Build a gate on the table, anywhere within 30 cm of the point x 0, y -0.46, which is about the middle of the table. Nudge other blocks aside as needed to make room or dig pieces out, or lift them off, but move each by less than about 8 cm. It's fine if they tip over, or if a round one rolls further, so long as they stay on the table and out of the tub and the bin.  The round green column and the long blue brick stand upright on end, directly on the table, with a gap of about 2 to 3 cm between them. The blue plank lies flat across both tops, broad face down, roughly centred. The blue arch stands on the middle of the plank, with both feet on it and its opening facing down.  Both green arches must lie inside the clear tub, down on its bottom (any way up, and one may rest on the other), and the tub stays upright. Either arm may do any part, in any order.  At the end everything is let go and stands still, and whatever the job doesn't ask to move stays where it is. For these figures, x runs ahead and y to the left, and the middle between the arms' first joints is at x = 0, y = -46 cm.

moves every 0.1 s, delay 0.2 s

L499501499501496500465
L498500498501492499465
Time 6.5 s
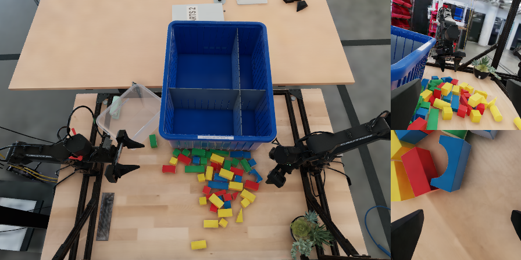C565 R577751318466593484558534574080 L457708322600498491491482402080

L497502498502486500477
L497503499502482500495
L497505500501480501500
L497506501500480502500
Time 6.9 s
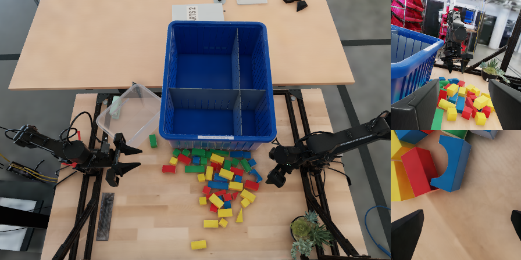C565 R577751318466593484558534574080 L456709322600498508507484402047

L499510503498480504500
L501513505497480505500
L503516507496481505500
L504518509495482505500
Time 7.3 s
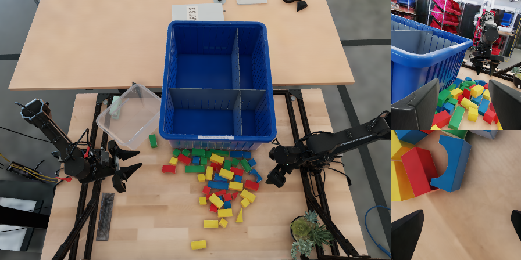C565 R577751318466593484558534574080 L455713323594504535535482408047

L505520511495482506500
L505521513495482506500
L504522514495482506500
L503523514495483506500
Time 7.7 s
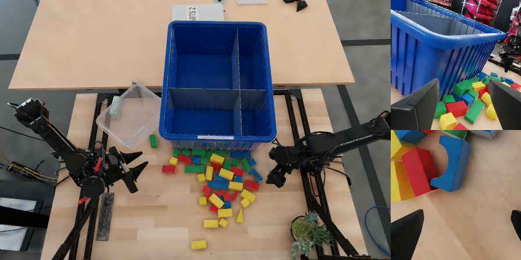C565 R577751318466593484558534574080 L457722327581515556558482420047

L502522515495483506500
L501523515495483506500
L499524515495483506500
L498523516495482506500
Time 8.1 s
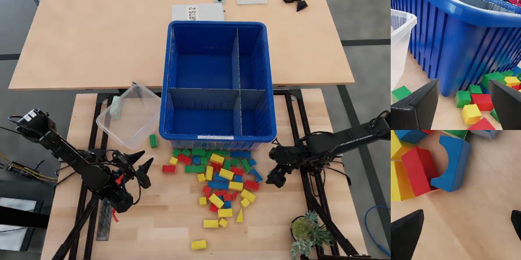C565 R577751318466593484558534574080 L457732333564526572577482438047

L498523516495483507500
L497523516494483507500
L498523515494483508500
L498522516495482508500
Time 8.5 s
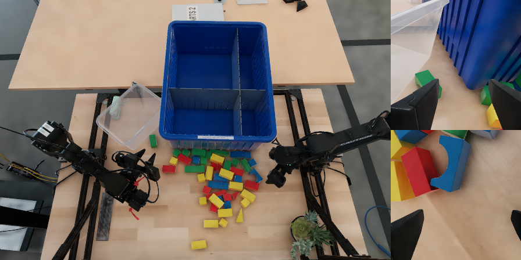C565 R577751318466593484558534574080 L455741339542537583591486460047

L499521515496483508500
L500519512496485507500
L501513508497489504500
L501511507498491503500
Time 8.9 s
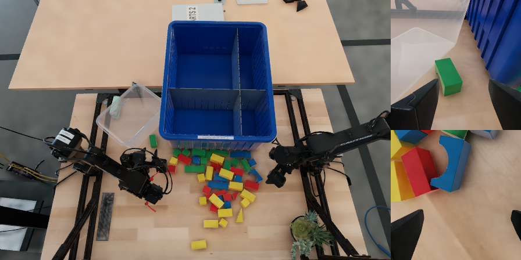C565 R577751318466593484558534574080 L454750345518545587598494483047

L501510506498492504500
L501509505498493504500
L501507503498494503500
L501506503499495502500
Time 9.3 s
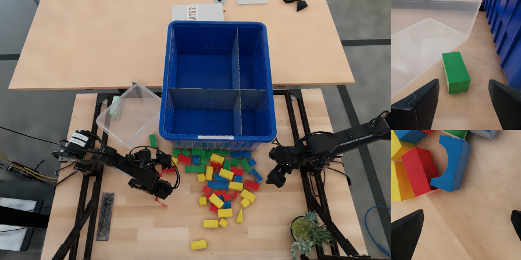C565 R577751318466593484558534574080 L454754347505549587600498495047

L501504501
L501503502499498501500
L501503502499497501500
L501504502499496501500
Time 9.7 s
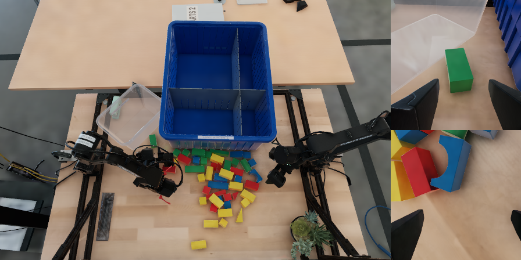C565 R577751318466593484558534574080 L454756348500550587600500500047

L501505502499496502500
L501504501
hold
hold
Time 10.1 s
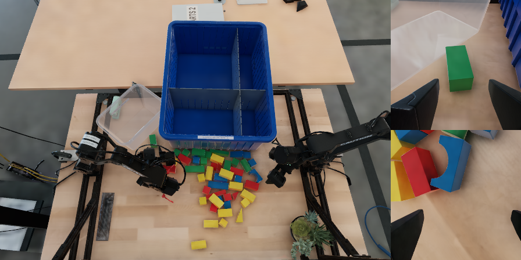C565 R577751318466593484558534574080 L454757349494551586600502505047

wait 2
L499503505
L498505510
L497504508
L499503507
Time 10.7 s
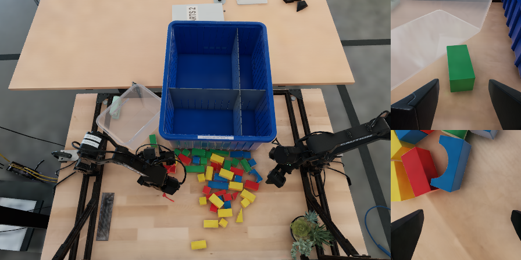C565 R577751318466593484558534574080 L454758350494551586600502505047

L499504507
L499504507
L499502504
L499502504
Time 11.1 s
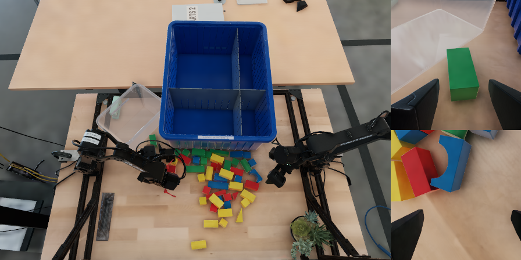C565 R577751318466593484558534574080 L453760353495551586600502505047

L499502504
L499503505
L499502505
L499502505
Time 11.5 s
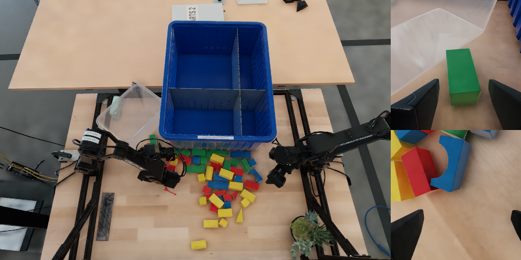C565 R577751318466593484558534574080 L453761355494551586600502505047

L500501503
hold
hold
hold
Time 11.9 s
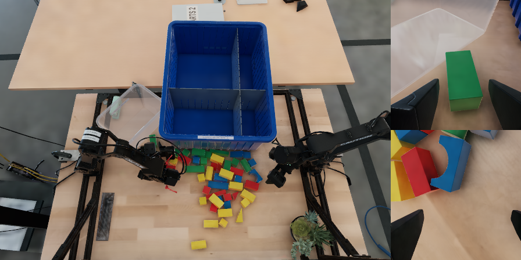C565 R577751318466593484558534574080 L453761356494551586600502505047

hold
L500500500500499500460
L500500500500499500460
L500500500500500500466
L499501500500500500472
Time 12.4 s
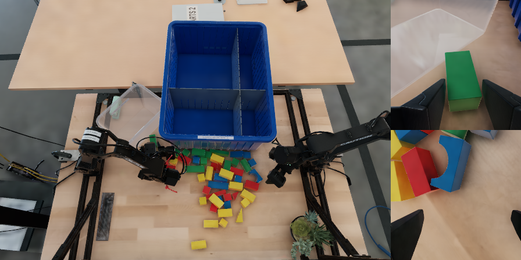C565 R577751318466593484558534574080 L453761356494551586600502505029

L499500500501500500472
L499500500500500500472
L501494498
L502487497
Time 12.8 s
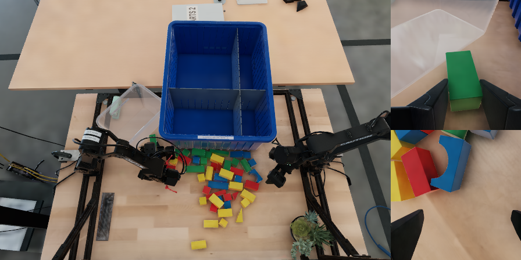C565 R577751318466593484558534574080 L453761356494551586600502505029

L503481496
L503479495
L503480495
L503482496
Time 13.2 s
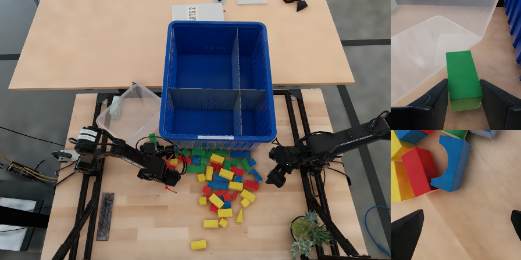C565 R577751318466593484558534574080 L454755355494551586600503505029

L502490498
L501497499
hold
hold
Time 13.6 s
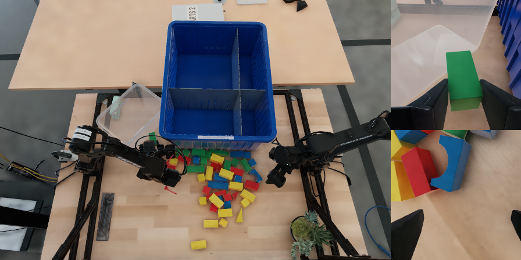C565 R577751318466593484558534574080 L454751354494551586600503505029

L500489492498499498490
L500479484496498495490
L502464475492496491490
L503455470489495488490
L503450479487494487490
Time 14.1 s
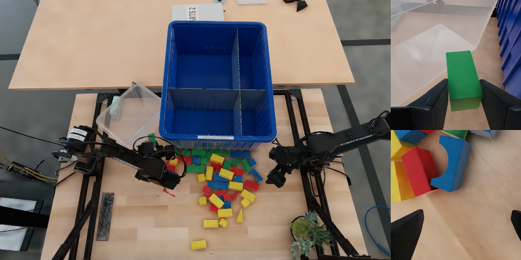C565 R577751318466593484558534574080 L455745349495554584600498507029

L501449491486493487490
L498454507485493488490
L497458516484493489490
L493468525484491491490
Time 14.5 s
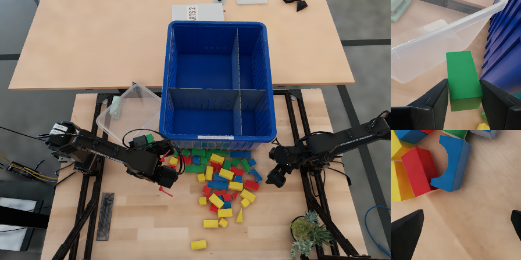C565 R577751318466593484558534574080 L457723342499571571596481520029

L491474529484490492490
L488484532484488494490
L487490532485487496490
L491497520491491498490
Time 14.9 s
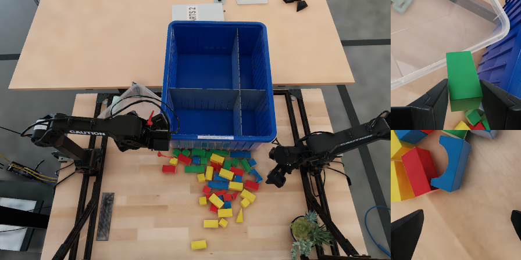C565 R577751318466593484558534574080 L454712353500585553590476538029

L491499520492492498490
L488501526490489497490
L490500523491490497490
L493502518493493497490
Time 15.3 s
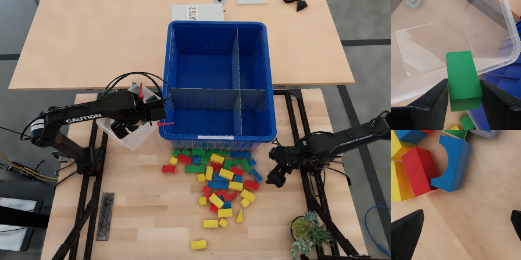C565 R577751318466593484558534574080 L449711363496591540582480554029

L493503517494494496490
L492503518495494496490
L494503514496496497490
L495503510497496498490
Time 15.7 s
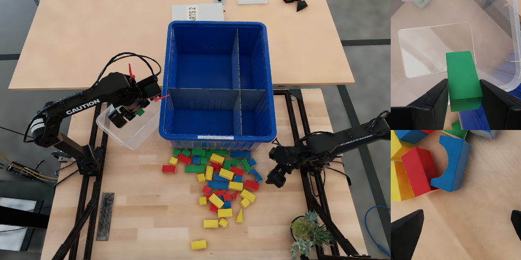C565 R577751318466593484558534574080 L446712370497595532575481563029

L496502508497497498490
L498502507498498499490
L498502506498498498490
L499502505
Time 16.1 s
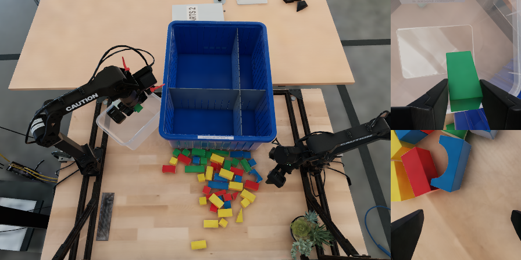C565 R577751318466593484558534574080 L445713373499596528571481568029

L498502504499498499490
L498501504499498499490
L498502505
L499501504499499499490
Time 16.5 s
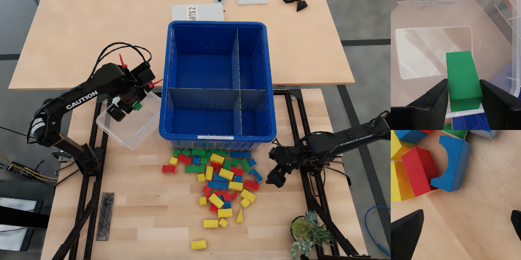C565 R577751318466593484558534574080 L444713375500596526570481569029

hold
hold
hold
hold
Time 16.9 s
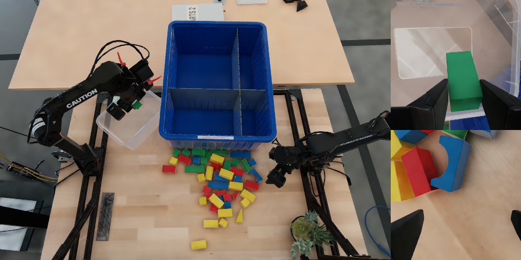C565 R577751318466593484558534574080 L444713376501597525568481570029

L500512500
L500524500
L500533500
L500536500
L499536500
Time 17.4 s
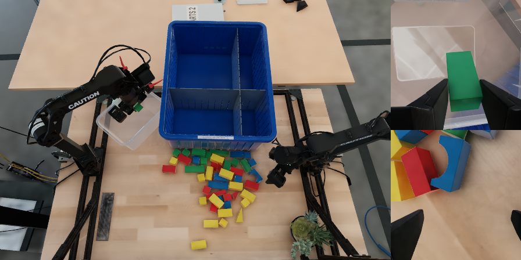C565 R577751318466593484558534574080 L444721376500597525569481570029

L500536500
L500536500
L500532500
L500527500
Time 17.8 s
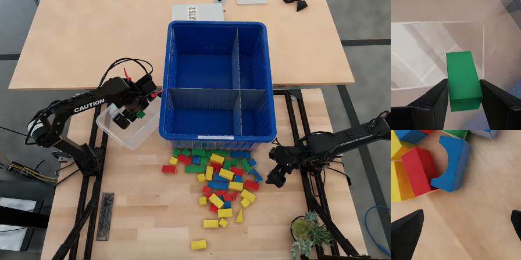C565 R577751318466593484558534574080 L443736376501597525568481570029

L500524500
L500521499
L500516500
L500513500
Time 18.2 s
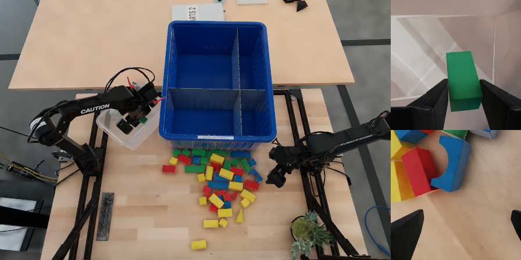C565 R577751318466593484558534574080 L443746376501597525568481570029

L500507500
L500506500
L500507500
L500507500
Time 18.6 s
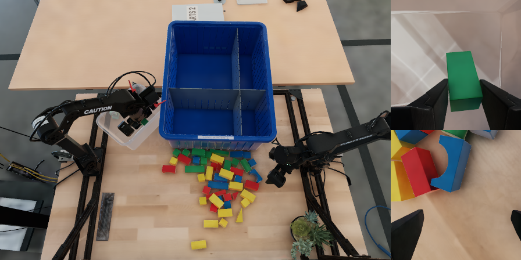C565 R577751318466593484558534574080 L443749376501597525568481570029

L500506500
L500505500
L500505500
L500505500
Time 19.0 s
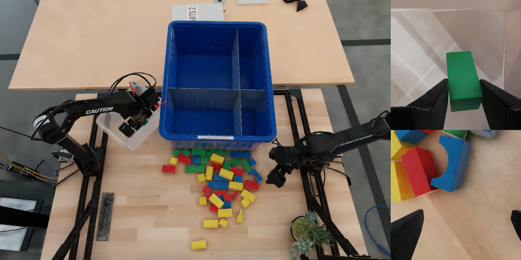C565 R577751318466593484558534574080 L443752376501597525568481570029

L500504500
L500502500
hold
hold
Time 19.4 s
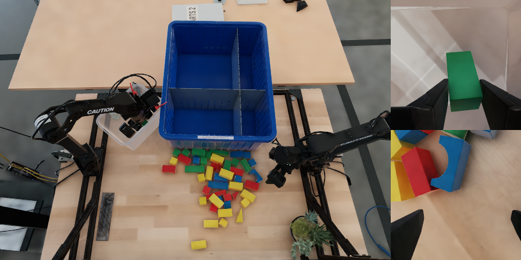C565 R577751318466593484558534574080 L443753376501597525568481570029

hold
L499501499500500500514
L500500500500500500511
L500500500500500500510
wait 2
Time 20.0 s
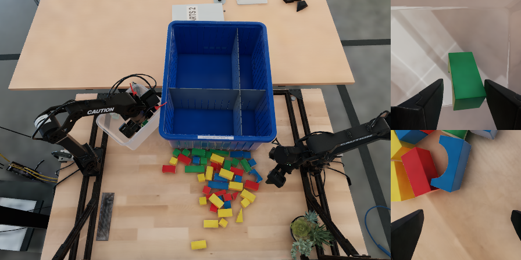C565 R577751318466593484558534574080 L443753376501597525568481570039

hold
L500491500
L500480500
L501465501
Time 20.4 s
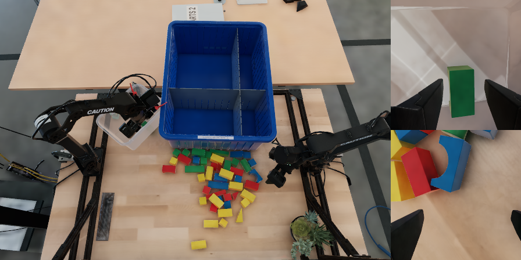C565 R577751318466593484558534574080 L444753376501597526568481570039

L500456500
L500451500
L500452500
L500463500
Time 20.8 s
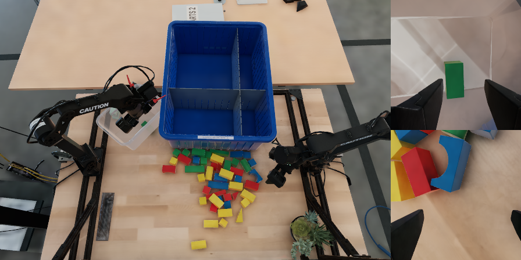C565 R577751318466593484558534574080 L443737376500597525569481570039

L500473500
L500487500
L501495500
hold
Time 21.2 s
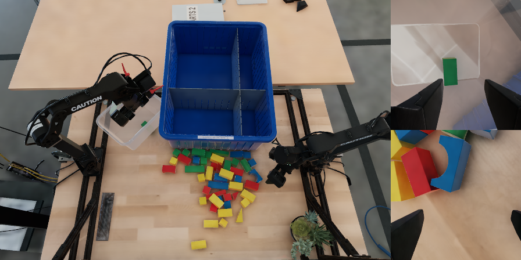C565 R577751318466593484558534574080 L443726376500597525569481570039

hold
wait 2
L502496489502503502532
L504492477505506504532
L505490468507508506521
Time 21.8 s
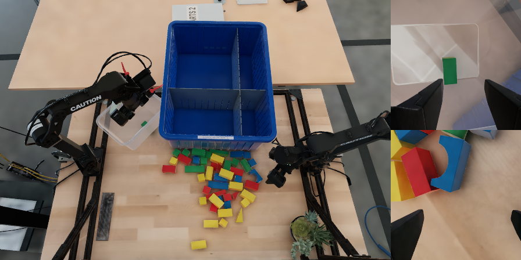C565 R577751318466593484558534574080 L444725375500597526570481569050

L506490466508508506500
L507490466508509505500
L504493480505505503500
L504497479504505503500
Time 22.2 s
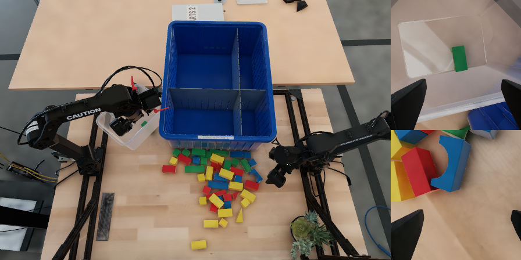C565 R577751318466593484558534574080 L446721361496593536579481558071

L505500472506507504500
L506501464508509505500
L503501477505506504500
L506504478505506504500
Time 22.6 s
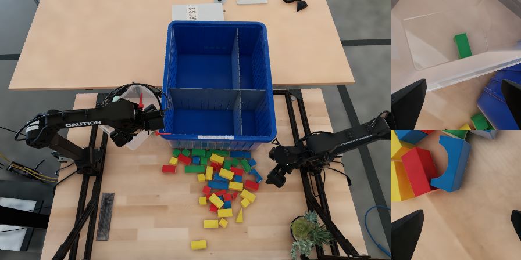C565 R577751318466593484558534574080 L449720351495590544585481548071

L508508472507508504500
L510510466508510504500
L515514472509510505500
L521516477509512505500
